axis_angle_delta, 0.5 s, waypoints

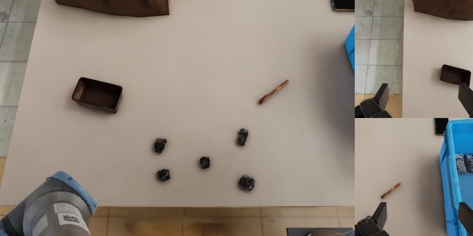R 377 -403 411, 47 1 -88, -1 -100 -2, 88. L 378 411 401, 47 -3 -88, 1 -100 3, 87. Camera 1 -1 854, 40 1 -92, 0 -100 0

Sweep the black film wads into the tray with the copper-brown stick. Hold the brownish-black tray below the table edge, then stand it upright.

right position: 1.3 4.8 -9.8; rotation: 0.05 0.50 -0.86 16.3; gripper: 7.3
left position: 0.0 -2.9 -8.2; rotation: -0.17 -0.44 -0.88 4.6; gripper: 7.5
